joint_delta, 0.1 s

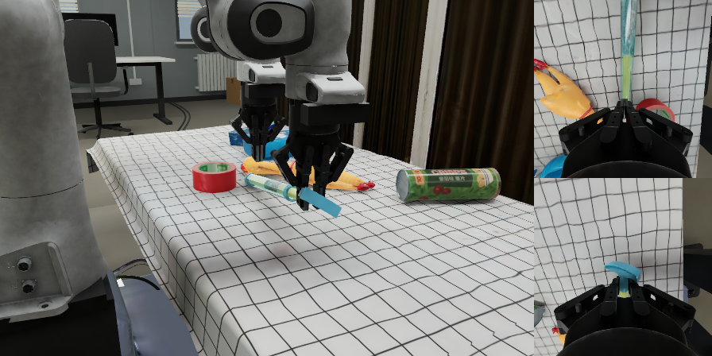R joints -4 -4 -7 -160 -1 156 43, 373 -326 99, 0 0 -100, -99 15 0, 15. L joints -14 15 -20 -135 10 148 11, 422 -40 97, 0 1 -100, -99 14 0, 1. Camera 25 -843 337, 44 84 -32, 89 -46 1

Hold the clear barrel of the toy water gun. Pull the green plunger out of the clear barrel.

R505492505508501485502485 L523473499486488491525499
